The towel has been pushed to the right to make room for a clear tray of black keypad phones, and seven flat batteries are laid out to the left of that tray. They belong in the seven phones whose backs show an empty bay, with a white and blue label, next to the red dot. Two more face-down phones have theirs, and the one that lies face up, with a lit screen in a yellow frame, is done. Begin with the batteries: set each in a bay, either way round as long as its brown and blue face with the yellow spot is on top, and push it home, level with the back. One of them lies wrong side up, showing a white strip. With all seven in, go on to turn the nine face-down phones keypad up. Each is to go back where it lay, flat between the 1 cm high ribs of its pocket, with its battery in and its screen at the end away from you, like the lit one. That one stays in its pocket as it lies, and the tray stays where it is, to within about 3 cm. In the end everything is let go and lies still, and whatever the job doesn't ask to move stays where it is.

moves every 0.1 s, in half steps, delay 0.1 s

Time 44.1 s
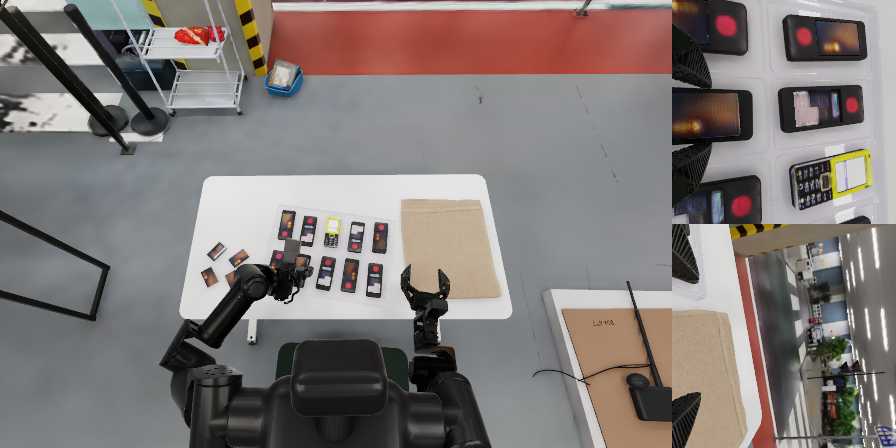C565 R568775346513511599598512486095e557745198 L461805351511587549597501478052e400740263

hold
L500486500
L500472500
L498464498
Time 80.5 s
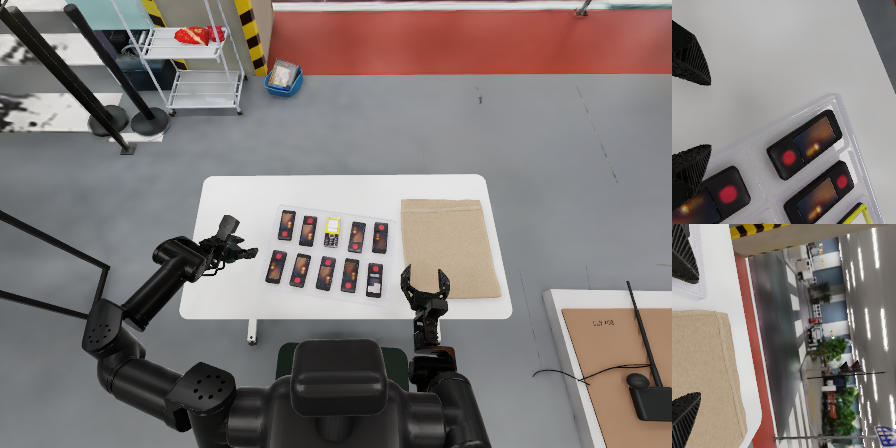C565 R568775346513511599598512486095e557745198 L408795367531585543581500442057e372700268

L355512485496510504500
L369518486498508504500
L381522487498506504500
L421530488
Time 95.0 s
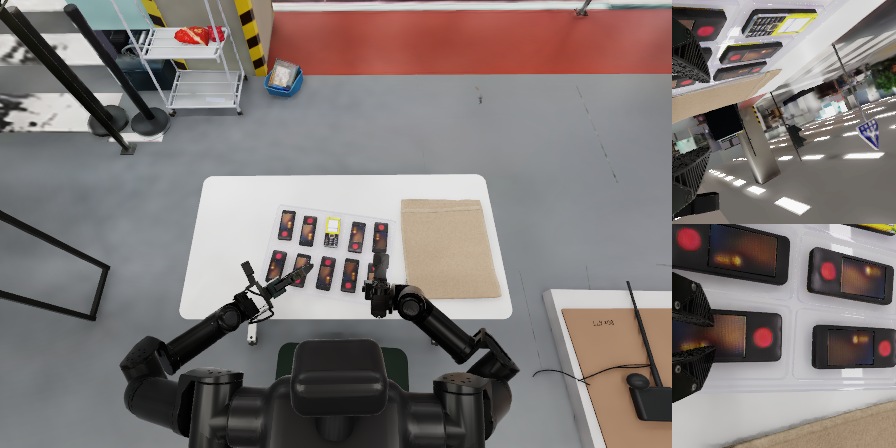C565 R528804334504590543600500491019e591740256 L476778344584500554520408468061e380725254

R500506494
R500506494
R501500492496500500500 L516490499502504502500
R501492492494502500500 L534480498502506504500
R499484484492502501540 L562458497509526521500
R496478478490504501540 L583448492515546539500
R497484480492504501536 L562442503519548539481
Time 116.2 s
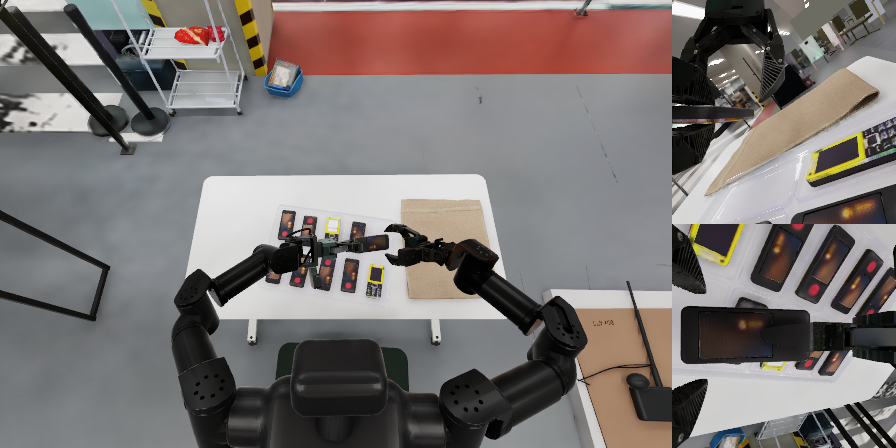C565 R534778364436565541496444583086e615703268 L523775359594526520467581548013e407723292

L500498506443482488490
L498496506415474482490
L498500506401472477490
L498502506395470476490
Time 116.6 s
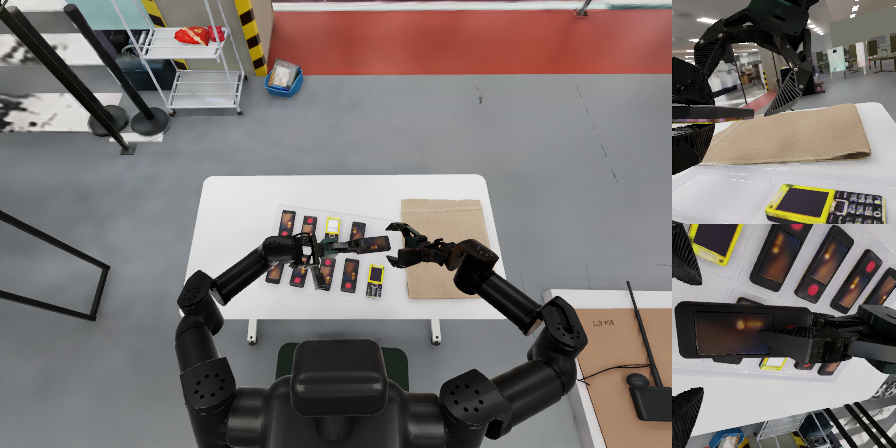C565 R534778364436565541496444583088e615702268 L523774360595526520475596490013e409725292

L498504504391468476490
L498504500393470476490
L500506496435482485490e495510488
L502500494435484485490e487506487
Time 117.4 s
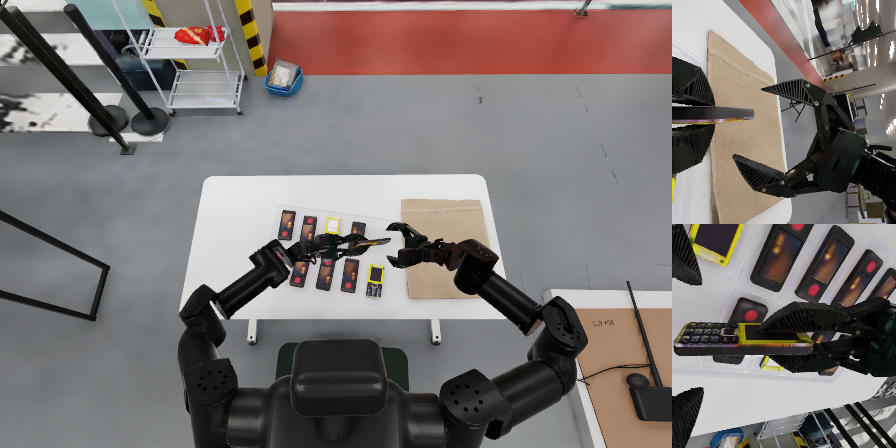C565 R534778363436565541496444583088e615702268 L523776360594526521522498402013e409731285

L500492498394472474490
L500490502405474477490
L500492506417476480490
L500494504445484486490
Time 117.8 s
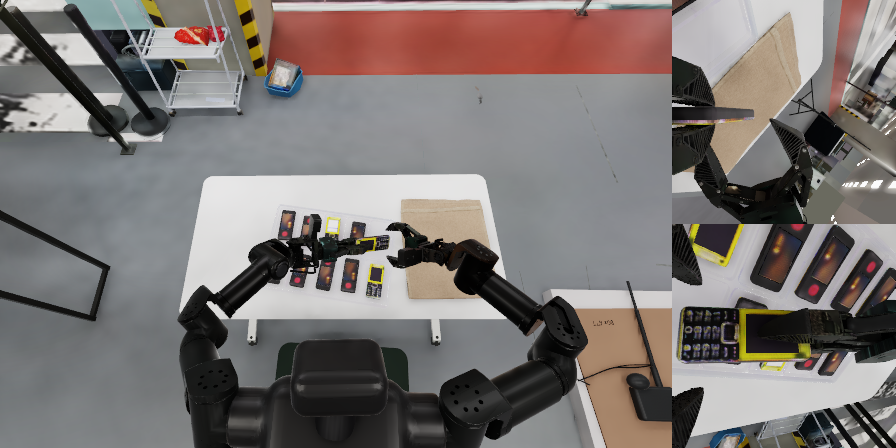C565 R534778363436565541496444583088e615702268 L523775359595526520532431436013e409732285

L498498506467490492490
L500498504484494497490
L500498504
L500496500
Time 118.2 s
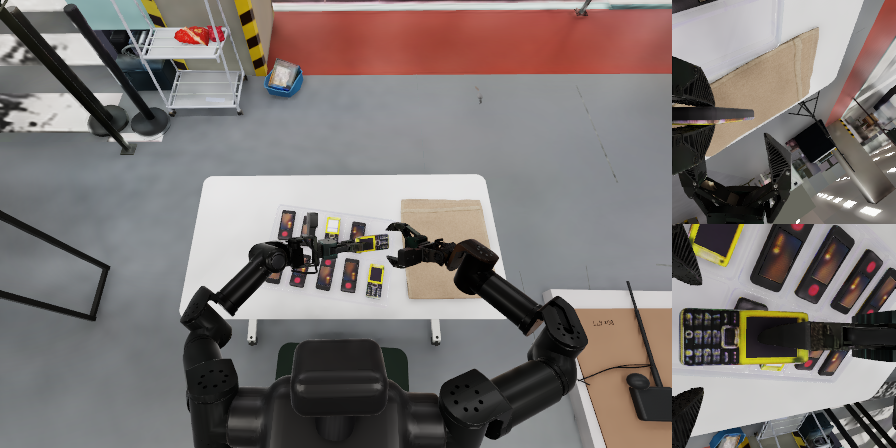C565 R534778363436565541496444583088e615702268 L523775360594526521533421448013e411732285

hold
hold
hold
R500502502500502500490
R498504504500502502490
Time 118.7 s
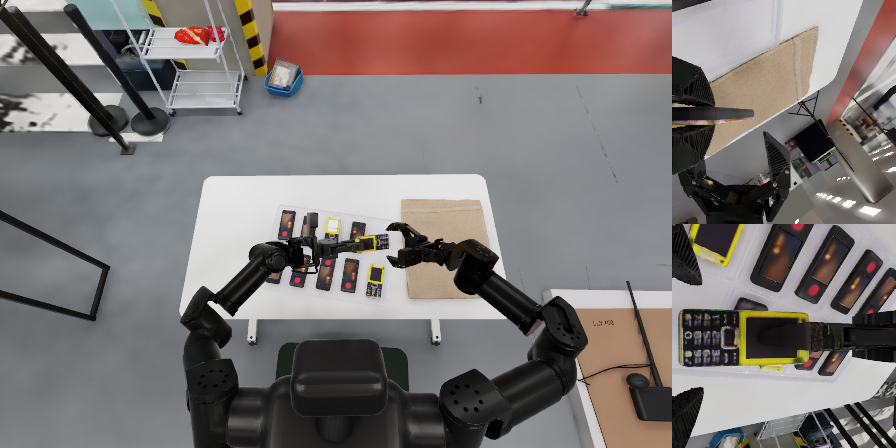C565 R534779364437566541496445583087e615703268 L523775360594526521533421448013e411733285

R498502504500500502461
R500502504500500500465
R498500502500500500475
R498500502500500500491
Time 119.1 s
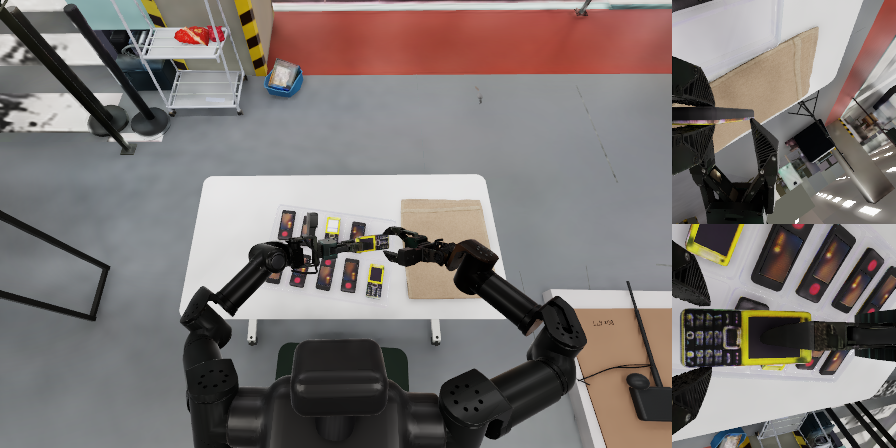C565 R534779364436565541497445583055e615703268 L523775360594526521533421448013e411733285

R498500502500500500494
R498500502500500500494
R498500502500500500494 L502498502500500498529
R498500500500500500504 L502498500500500498529
L478494494500500500524
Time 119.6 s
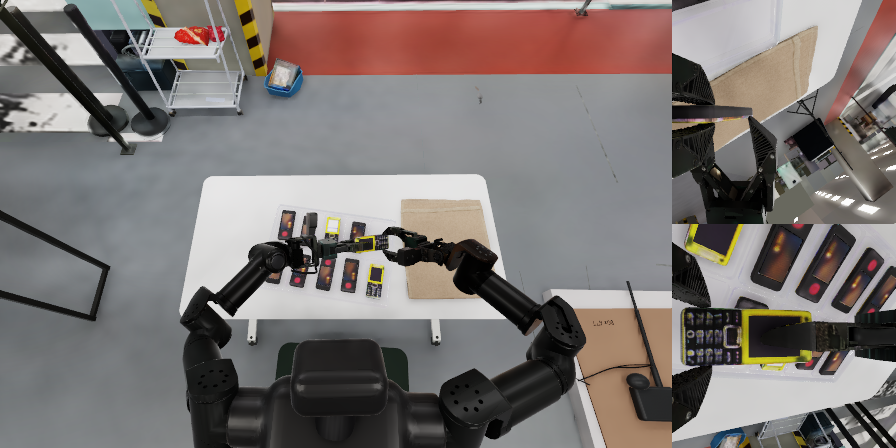C565 R534779364436566541496445583055e615703268 L523774360595525521532421448032e409732285

L453490491500500502510
R500500504 L411482483
R500504504 L383474475
R500508506494514502500 L397482482
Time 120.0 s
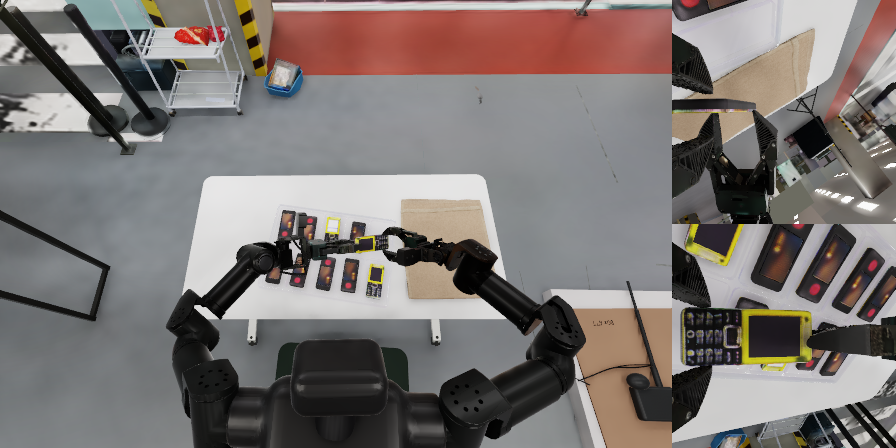C565 R534780364436565541496445583055e615703268 L508769357595525521532421448041e401729281

R499512508490528505500 L427490487
R492514503483546509500 L467498488
R494518504477558510500 L486506495
R486520499471566512500 L498504496
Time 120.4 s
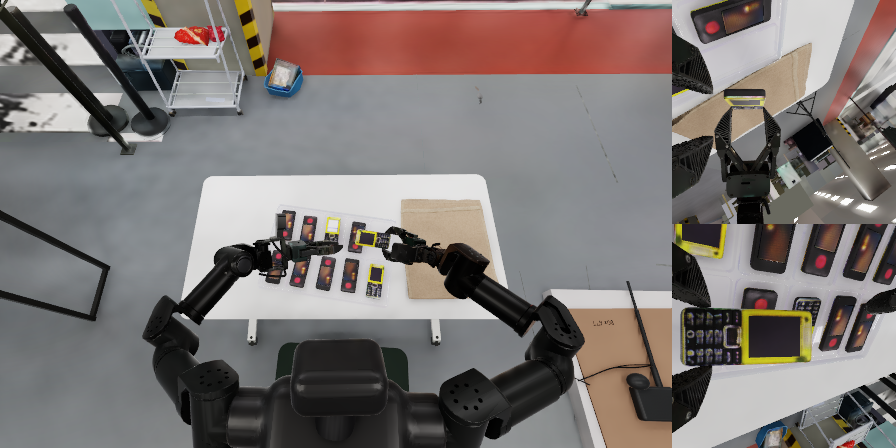C565 R535784366449569552528456585055e613706269 L499767356594525521533421448041e392726277

R490522503469576512500 L498504498
R490524503469582514500 L498504498
R492528505467586514500e420590528 L498504498
R497534508467586514500e402602523 L498504500
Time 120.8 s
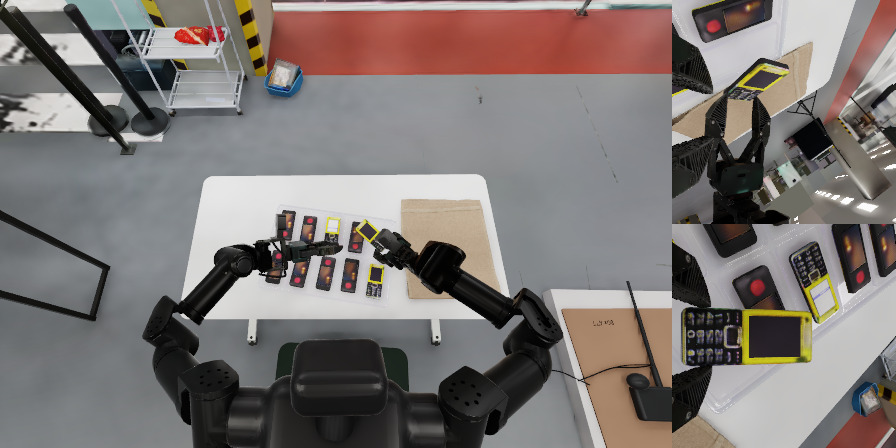C565 R535790367478579557578479559055e602716275 L499767355594525521533421448041e392726277

R498538506467586518500
R504542504469580516500
R502542502471576514500
R502538500475562512500
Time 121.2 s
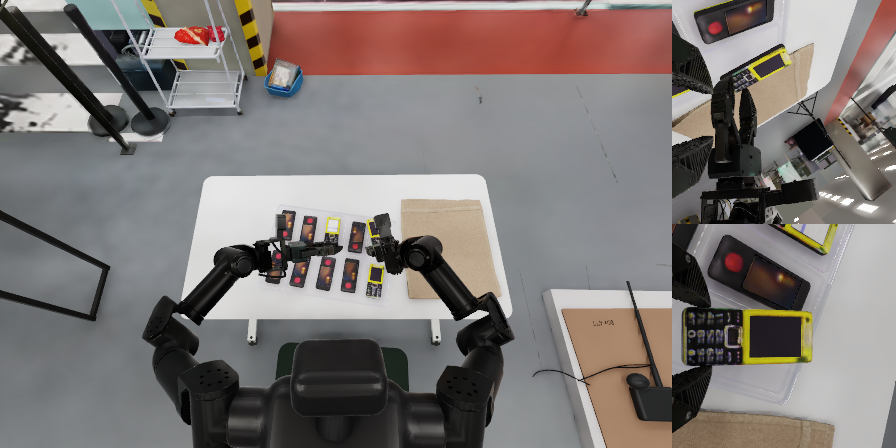C565 R534798367501589545600496507055e584731279 L499768355594526521533421448041e392726277

R500536498479550511500
R504530500488530505500
R498526500494512504500
R502520500
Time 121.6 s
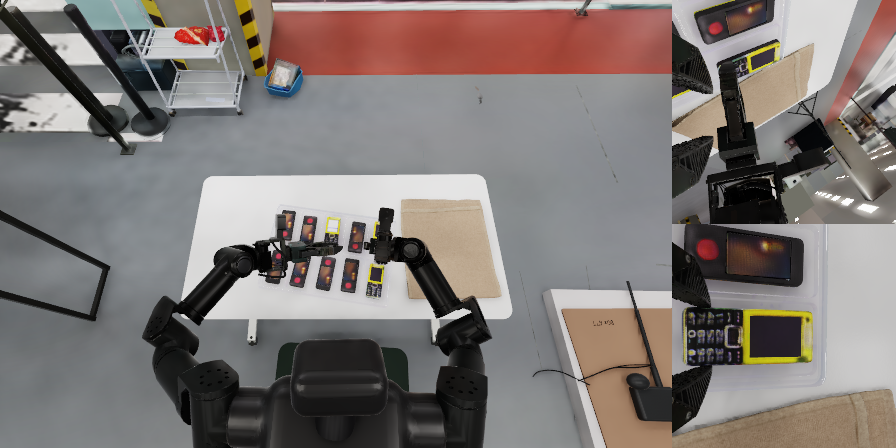C565 R534804367506594535599500484055e575735280 L499768355594526521533421448041e392726277

R502518500
R500514500
R500512498
R498508500
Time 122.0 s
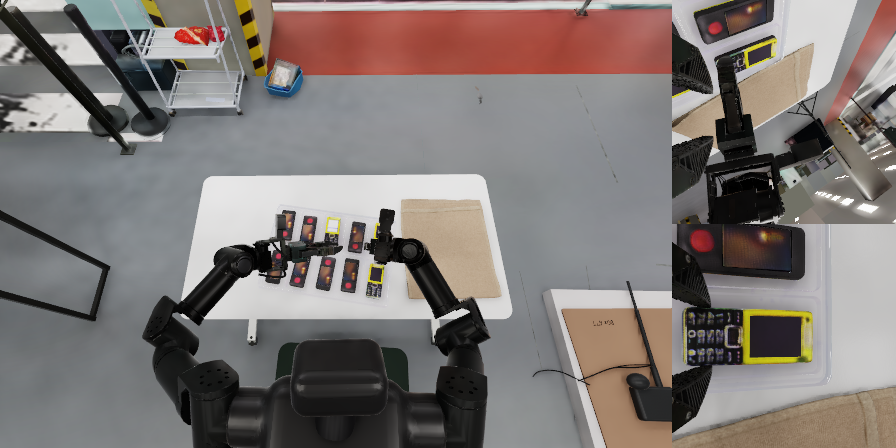C565 R534807367506594534599500483055e574735280 L499768355594526521533421448041e392726277

R500506498
R500502498500500500514
R500502500500500500509
R500500500500500500506
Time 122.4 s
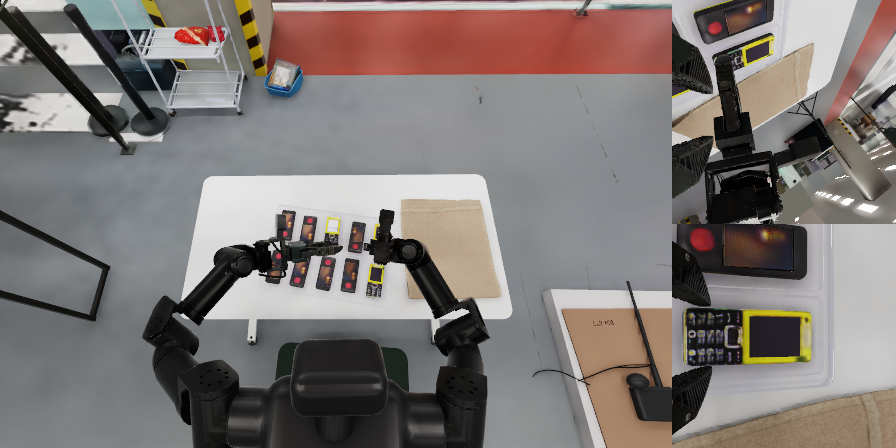C565 R534807367505594534599500483062e574736280 L499768355594526521533421448041e392726277

hold
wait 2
R498484500 L490508495497488490500
R496466500 L482518493493476479500
R463444509502502500500 L464548477486466471500
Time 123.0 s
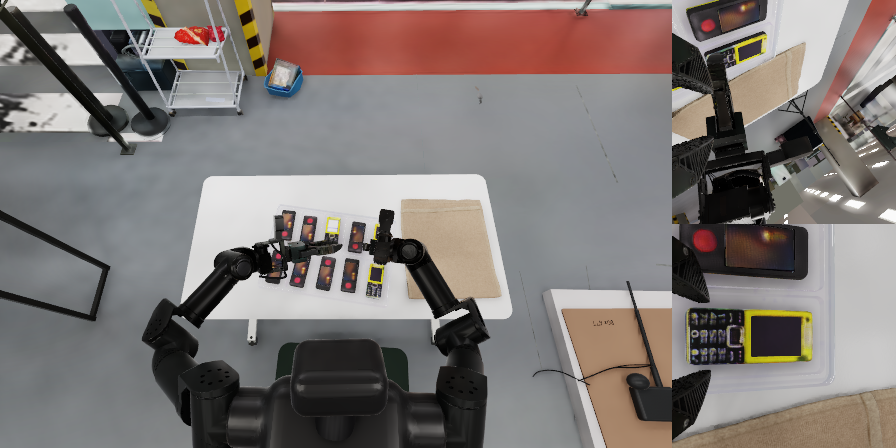C565 R534805367506594534599500483063e572735281 L497768356594519529531418451041e391728271

R435434515 L454556473485460463500
R400464519502502502500 L458556471484464469500
R396500521 L472544476486470475500
R423524508e460482529 L487516489493484483500
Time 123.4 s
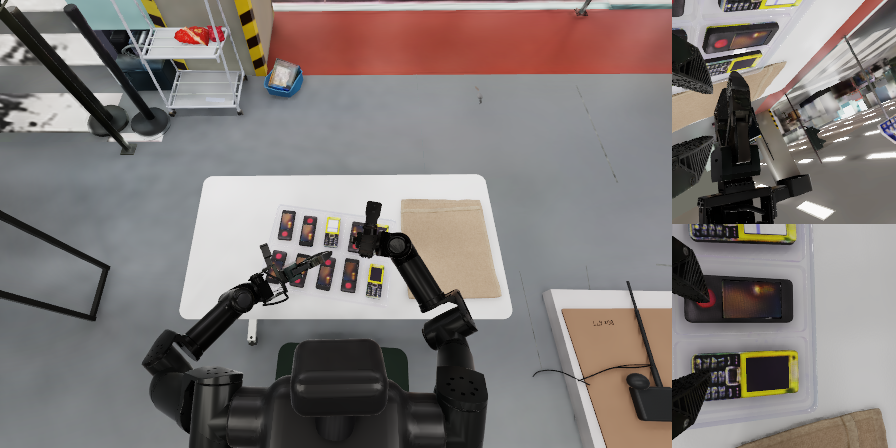C565 R517798370507594535598500481063e565734285 L489776353586501552522409466041e391735258

R457528507500502500500e486482521 L499508492496496496500
R494518506
R498506500
hold
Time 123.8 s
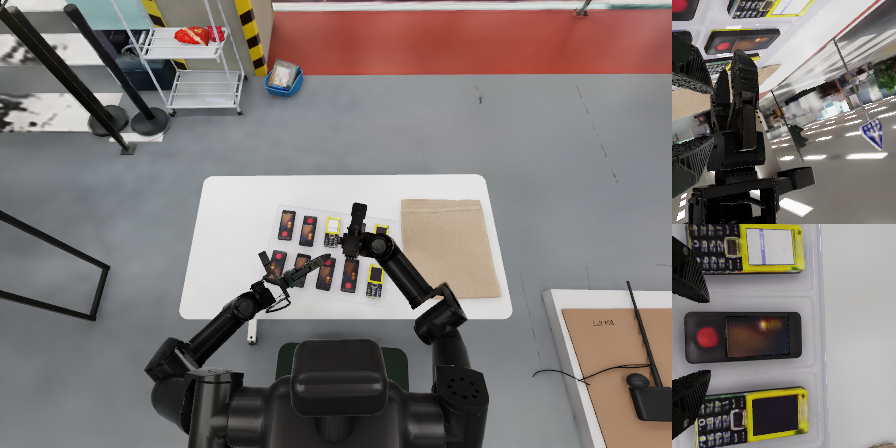C565 R512801371507594534598500480063e561732288 L489778352585500553520408468041e391737255

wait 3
R498510500
R498522500
R500528498
R502532496e508492507
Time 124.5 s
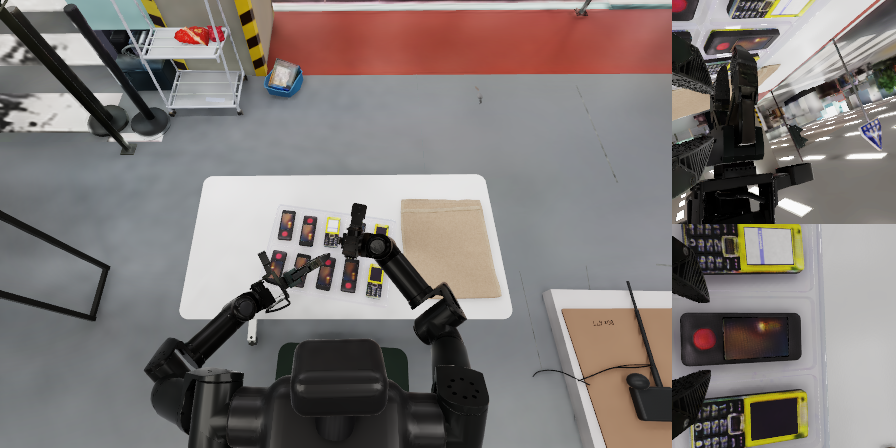C565 R511804371507593535598500480063e561732288 L489777352585500553520408468041e391737254

R500524496e509490509
R508514501
R504508498
R504504500
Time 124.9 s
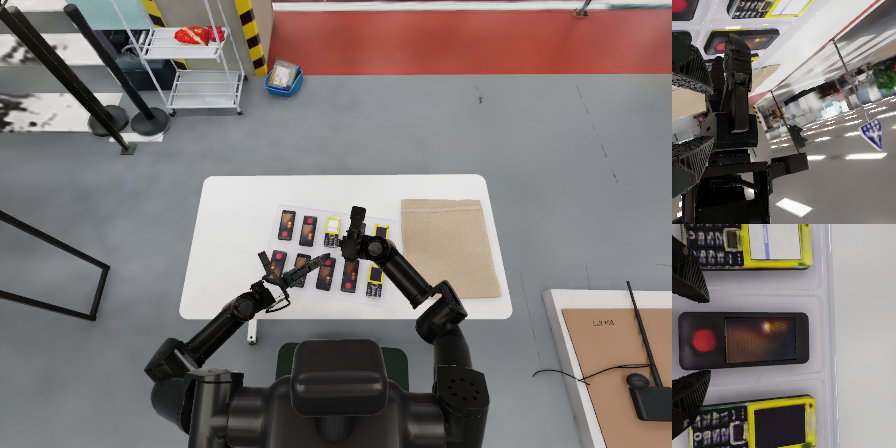C565 R511808371507594534598500480063e561731289 L489777352585500553520408468041e391737254

R504500500500498500485
R504498500500498500485e511488509
R502498500500500500488e509490509
R502498502500500498494
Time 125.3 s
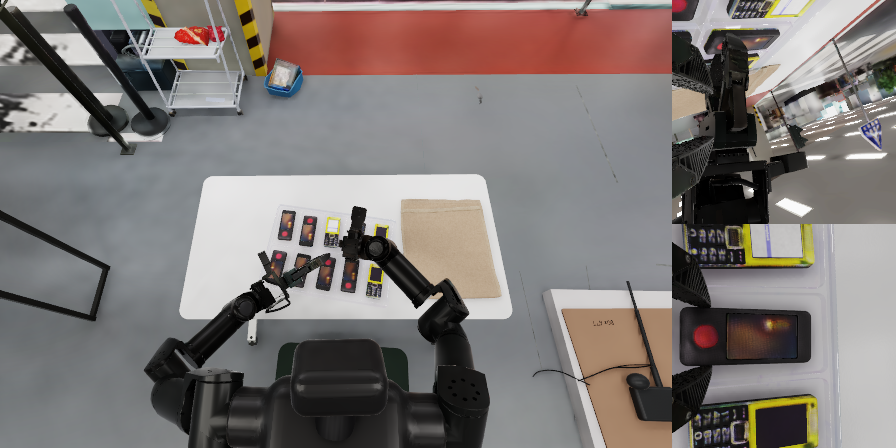C565 R512808371507594534598500480055e562731289 L489777352585500553520408468041e391737254

R500498500500500500494
R500498502500500500494
R500498500500500500504
hold
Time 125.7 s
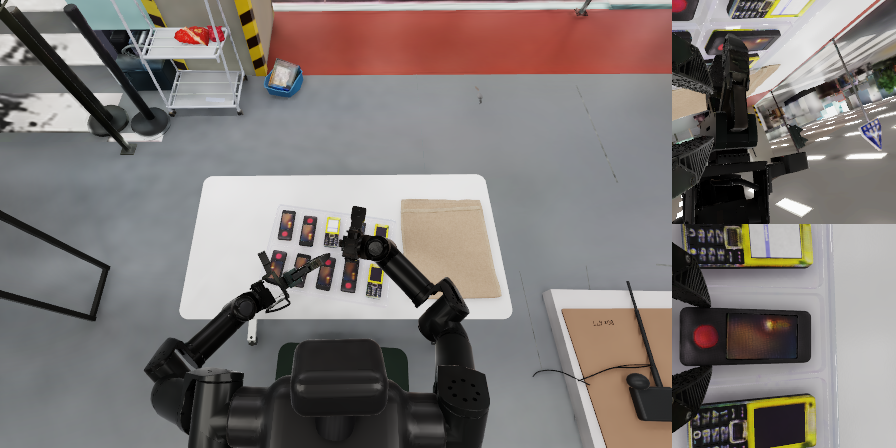C565 R511808371507594534598500480055e564730290 L489777352585500553520408468041e391737254

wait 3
R502488500502498500500
R500478500502496500500
R500456496510478503500
R502438494520462503500
R511426481528450504500 L512502507
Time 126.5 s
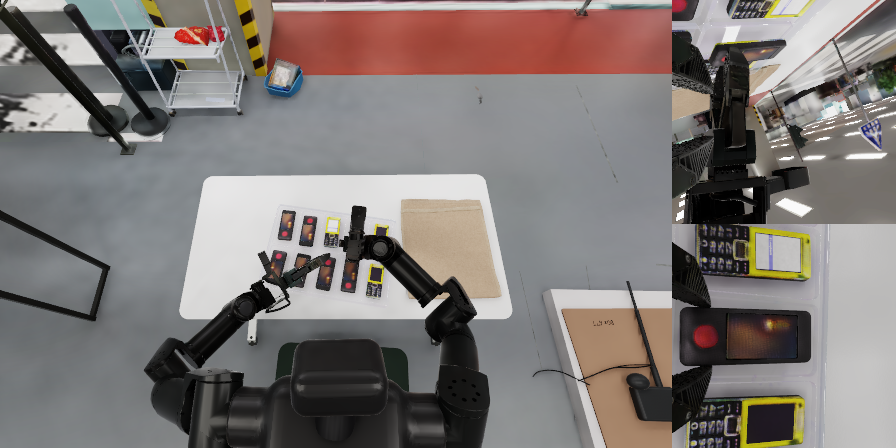C565 R512799371500591542600502495055e572728287 L489777352585500553520408468041e392737255

R513422463530440506500 L525502514
R519434455530438504500 L552498530
R519448453532440504500 L571498541
R515472457524450504500 L581494548
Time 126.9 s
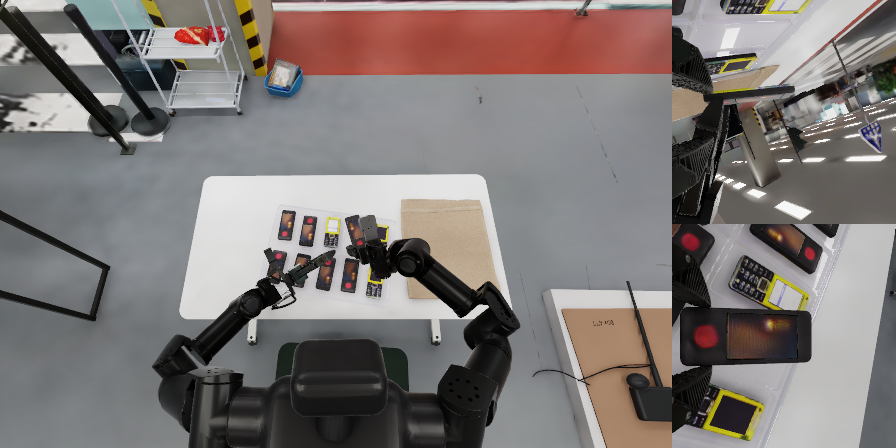C565 R516785364474578556592502539055e593723280 L497778357584501554521408468041e398740259

R513486465518462501500 L581496548
R503494482510480501500 L562496537
R503500490 L544496523
R496500496 L521500512500500500465
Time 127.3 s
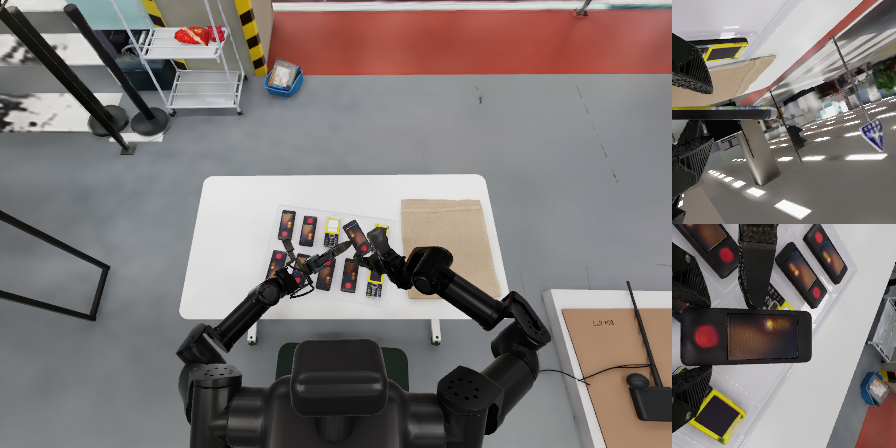C565 R517783359464574557584499554055e603719273 L509778365584500554521408468041e407743266

L510498503500500500465
L502500500500500500475
L502500500500502500492
L504498500500502500494
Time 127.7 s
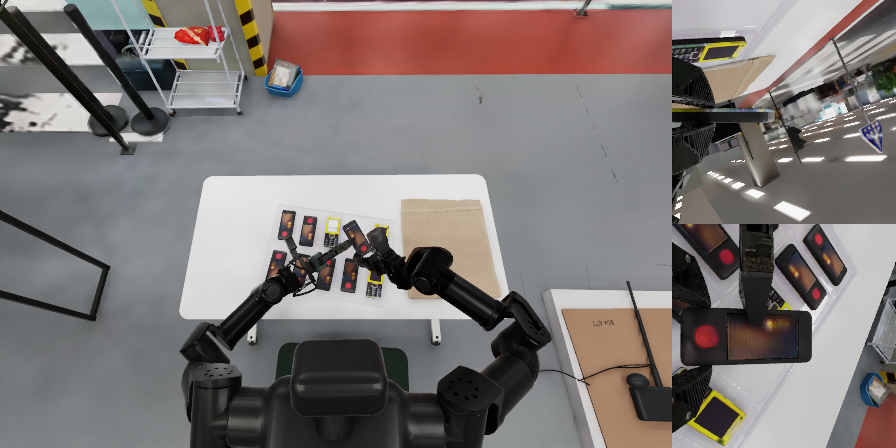C565 R517783359464574557584499554055e603719273 L510778365584500554521407468013e409744267

L504498500500500500494
R500502500498500500524 L504498500500500498494
R500500500498500500524
R500500500500500500519 L500500500514500507490
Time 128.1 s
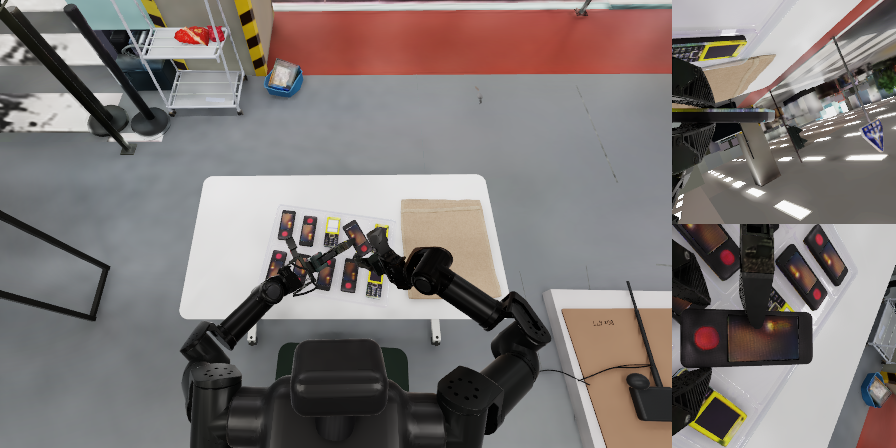C565 R517783359464574556584500554070e603719273 L511778365584500553520407468013e409744267

R502498502500500500508 L498500500525500516490
L500498498552500534490
L502498498577502548490
L504498496588502555490
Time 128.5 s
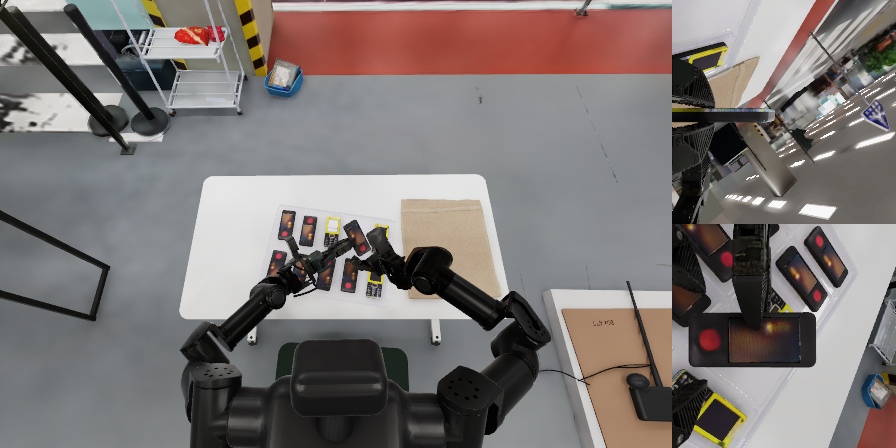C565 R517783359464574556584500555078e603719273 L511777365584500554540433437013e409743267

L500502498594500561490
L502502496596502561490
L502502500596502561490
L500506502596500561490
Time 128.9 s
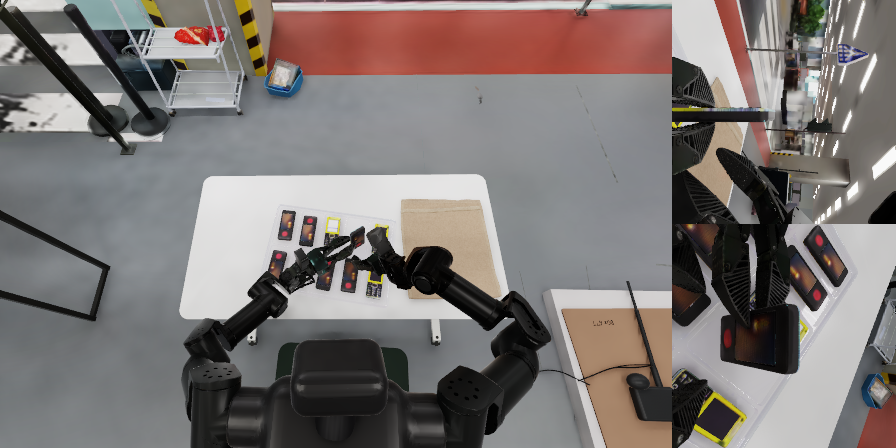C565 R517783359464574556584500555078e603719273 L511777365585500553553514416013e409742270

L500502502598500561490
L498500504598500561490
L496496506598500563490
L496494504600500563490
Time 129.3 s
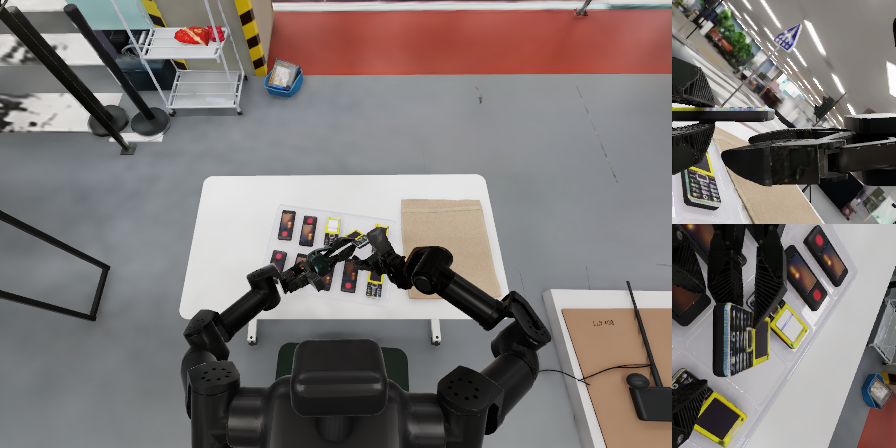C565 R517783359464574556584500555078e603719273 L511779365584501554528585455013e408739274

L500488500600502561490
L502494498586502554490
L502494496575502546490
L502498496552502532490
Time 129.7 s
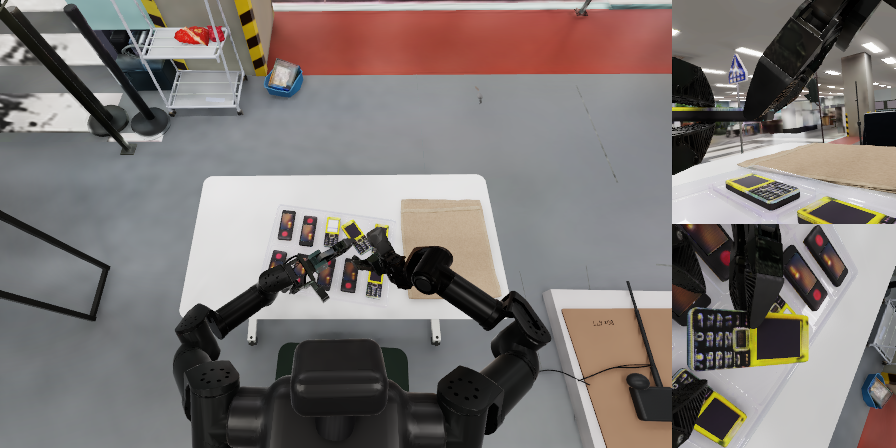C565 R517783359464574556584500555078e603719273 L511778366584500554487597519013e404736275

L502498498531502518490
L500498502513500509490
hold
hold
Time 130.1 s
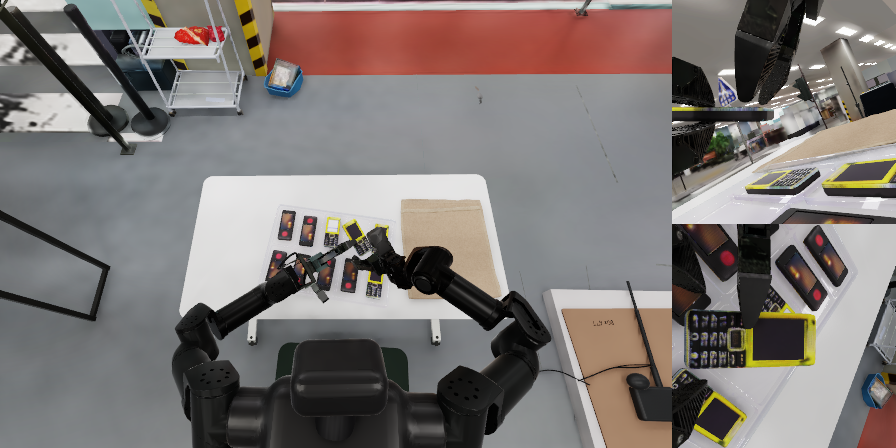C565 R517783359464574556584500555078e603718273 L511778365585500553480593532013e404736275

hold
hold
R500498504
R499494508500502502500
R497494508
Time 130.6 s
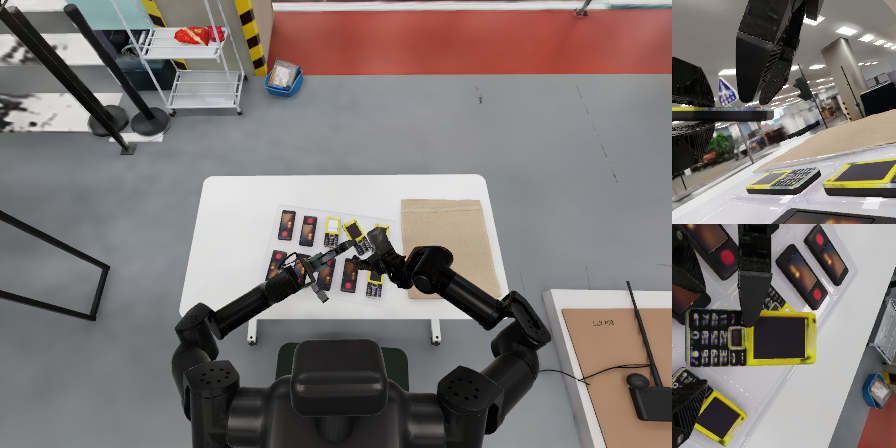C565 R518783360464574556584500554078e603718274 L511778365585501553479593532013e404736275

R496496504
R496498502500502500470
R498498502500502500470
R496498502500500500476
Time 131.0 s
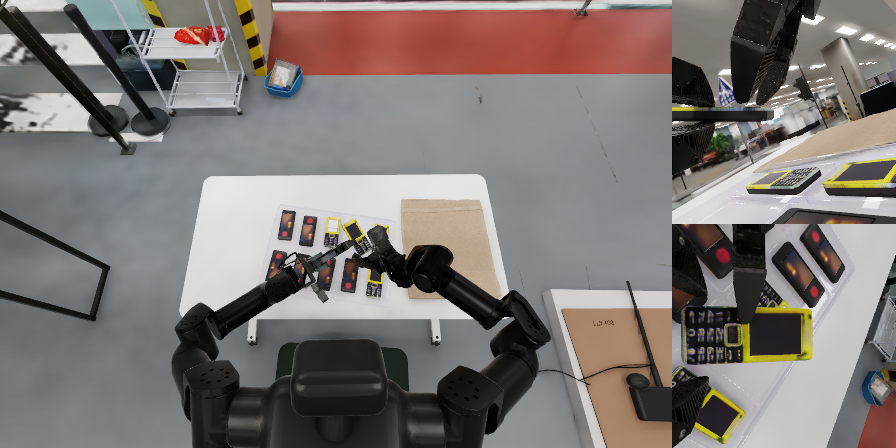C565 R517782360464574557585500553057e603718274 L511778365585501553479593532013e404736276

R498498500502500500491
R500500500502500500494
R500500500500500500494
R500500500500500500494 L500500498500500500530
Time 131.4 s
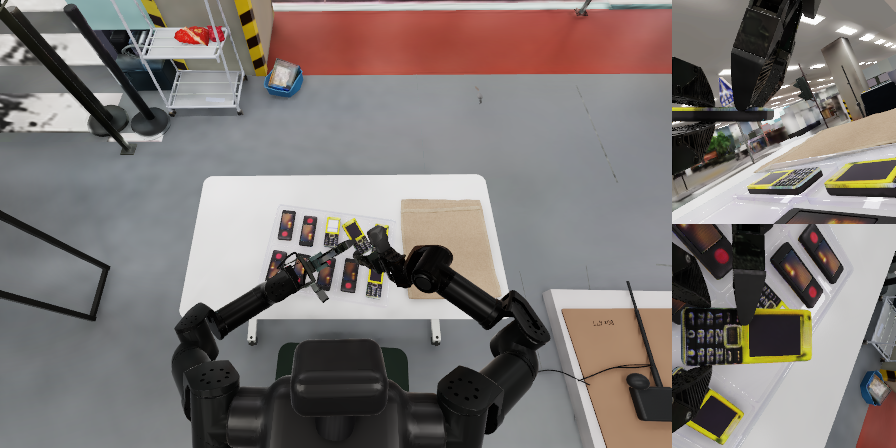C565 R517782360464574557585500553055e603719274 L511778366584500553479592532013e403736275

R500500500500500500504 L500500498500500500530
L479502486500500500524
L456504475500500500510
R495502508498504500500 L419506454
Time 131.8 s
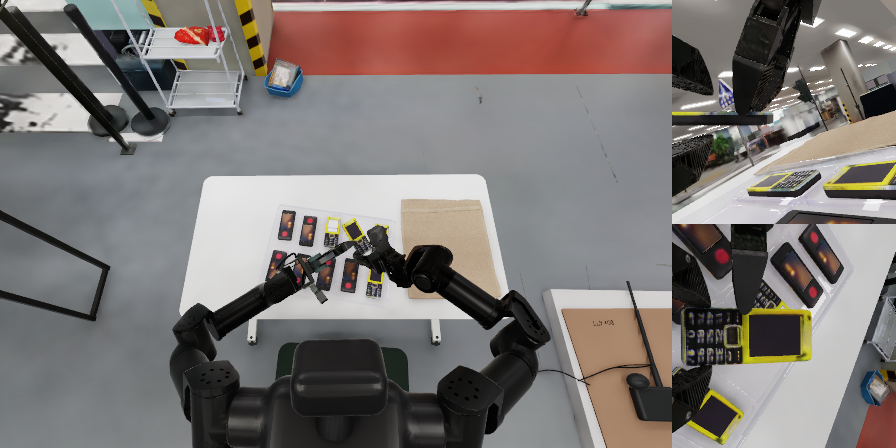C565 R517782360464574557585500553055e601719275 L507777363585500553480592533041e399734273

R491506515496508500500 L396504438
R484512527486524497500 L408508447
R481518535478540496500 L435508461
R475534540474550496500 L469502480
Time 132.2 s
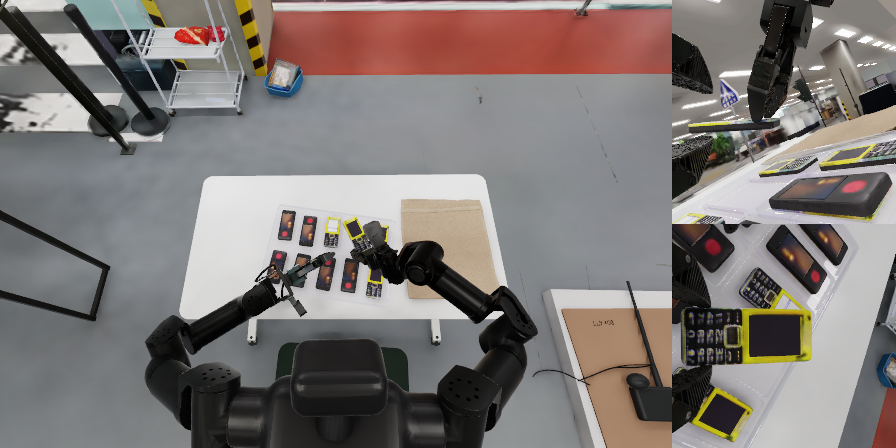C565 R515785365476580555593502537055e592723280 L490777353585500553480592533042e389730266

R481554541470558496500 L488504493
R482568527470558496500
R491572517470556496500
R493564508476540496500
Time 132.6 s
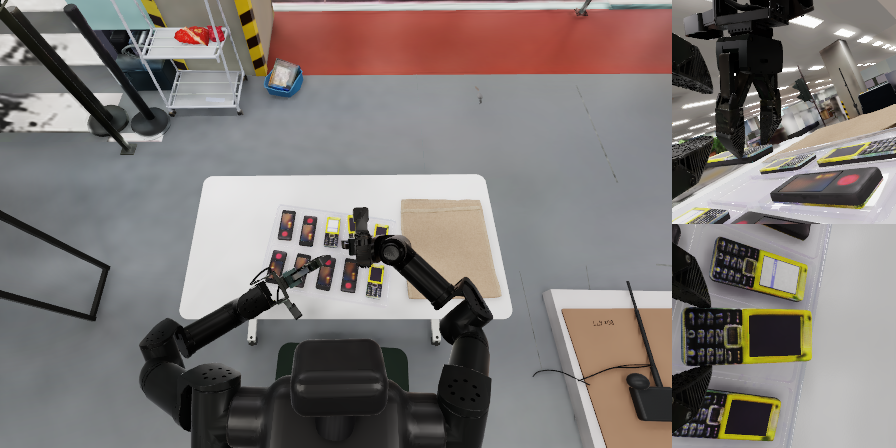C565 R512798370500591541600502496055e573729288 L489778352585500553480592532042e387728264

R498552506484528497500
R502536506492516499500
R500526502
R502512502
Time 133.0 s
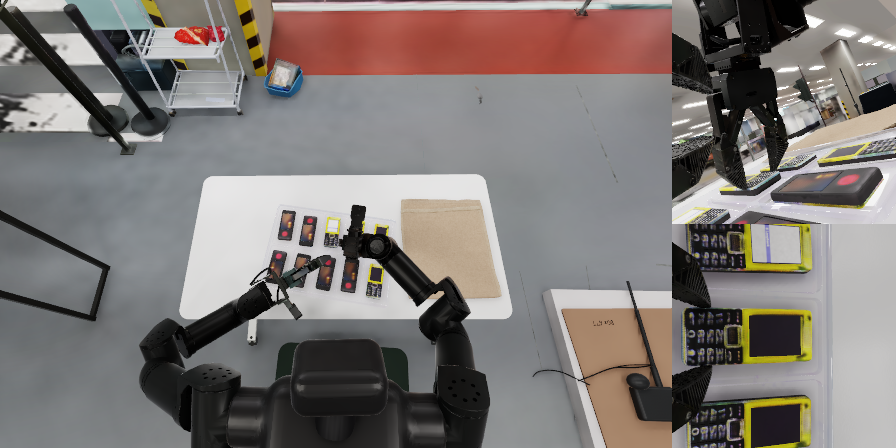C565 R512807371506594534598500483055e563730290 L489778352585500553480592532042e387728264

R496504500
R496502500500498500514
R498502500500498500509e509488509
R498500500500500500506e509488509
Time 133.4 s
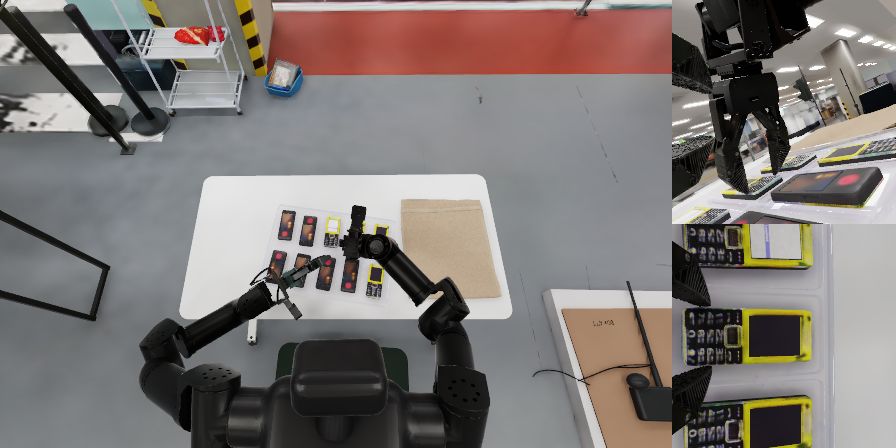C565 R511808371505594534599501483062e563729290 L489778352585500553480592532042e387728264

R504498502
hold
hold
hold
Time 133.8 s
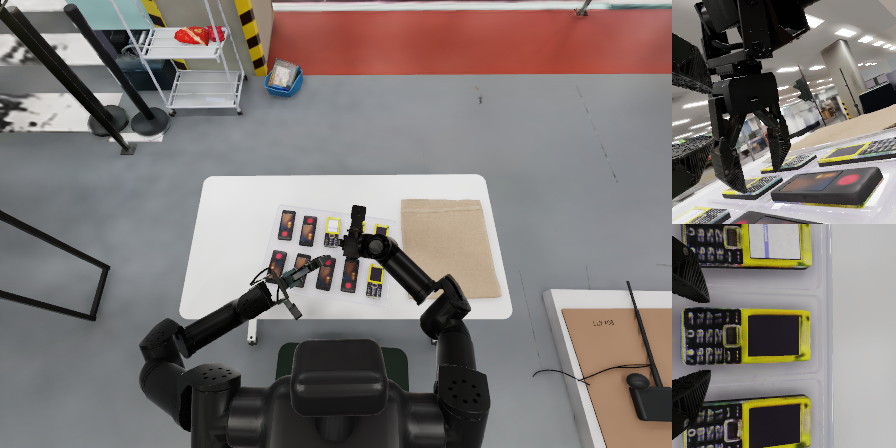C565 R512807371506594534599500483063e563728291 L489778352585500553480592532042e387728264

hold
hold
hold
hold
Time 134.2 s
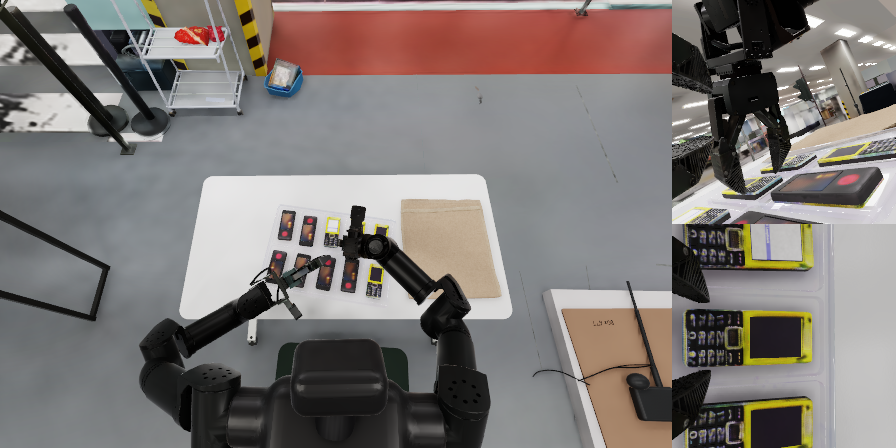C565 R511807371506594534599500483063e564728291 L489778352585500553480592532042e386728264

R500480498 L495500490
R500462496 L490500477
R492440465 L481502457
R487426433 L476502440
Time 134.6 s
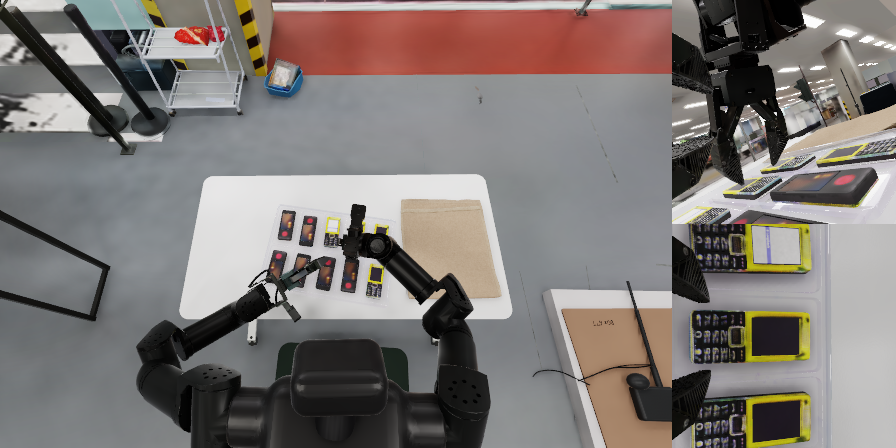C565 R512800368507594534598499482063e567729289 L487777348584500554480592533042e384727262

R474456390 L478506446
R470486365e560524450 L485506459
R472516362e562502468 L493502479
R477528376500494500500 L499504490
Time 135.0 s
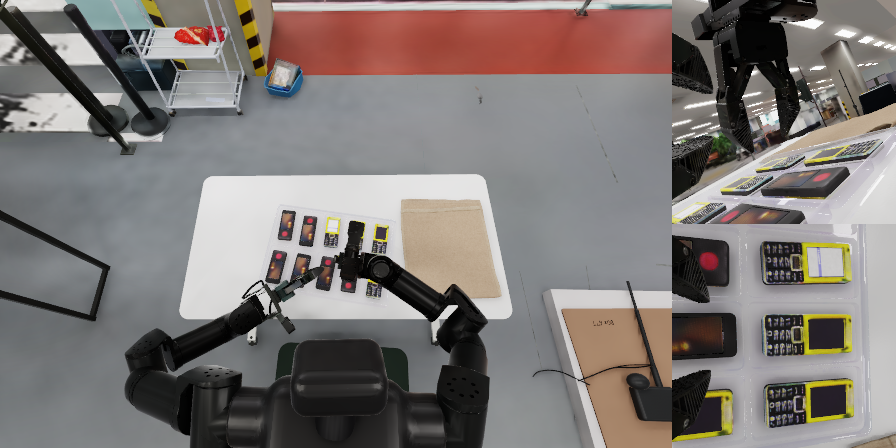C565 R507795344506594534598501481063e576733282 L483777340584500553479592532042e380724257

R484534417
R492540449e510498495
R499524482e506492504
R502506494
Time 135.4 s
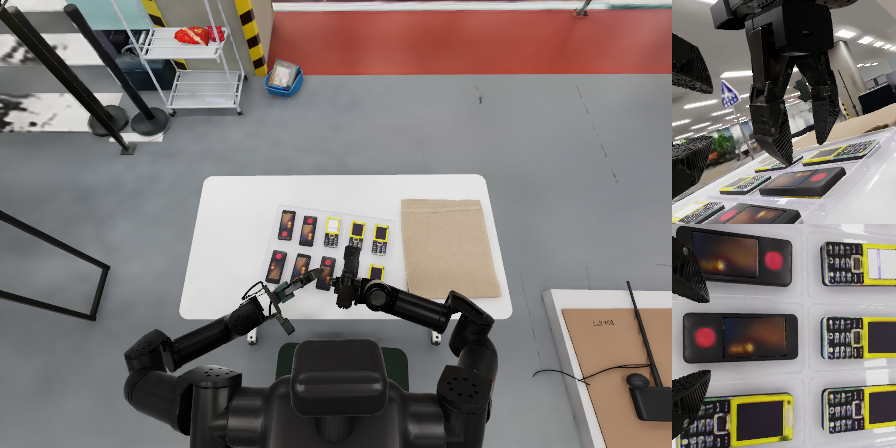C565 R505801332505594534599500483063e581733279 L483777340585500553480592532042e380724257

hold
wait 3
R500512500
R498522500
R498530498
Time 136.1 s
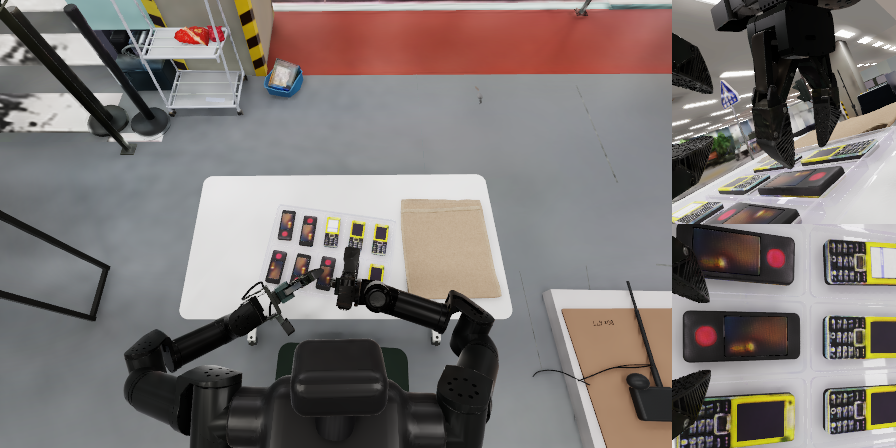C565 R505803333505594535599500483063e581733279 L483778340585500553480592532042e380724257

R498532496
R500524498e499492510
R500516496e501488514
R504506502
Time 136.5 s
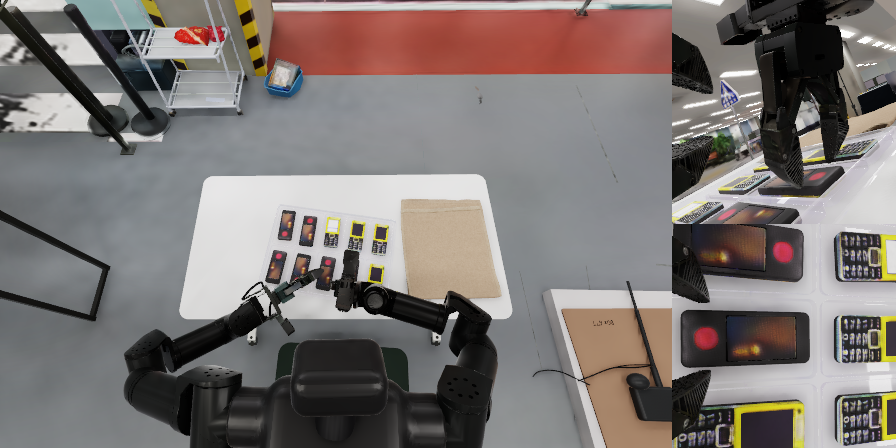C565 R504807333505594534599501484063e580733280 L483778340585500553480592532042e380724257

R504504500
R502502500500502498485
R502500500500502498485
R498500500500500500488e503486514
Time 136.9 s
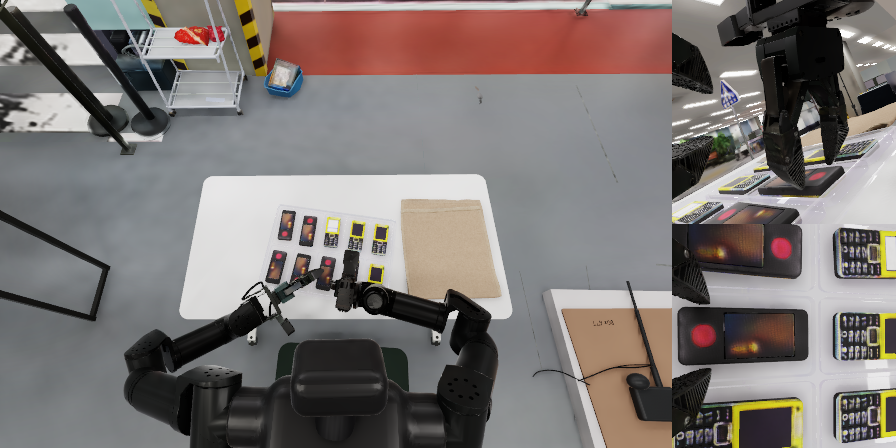C565 R505807333506594534599500483055e580732281 L483778340585500553480592532042e380724257

R500502500500500500494e503486512
R502502500500498500494
R502500498500500500494
R502500498500502500504
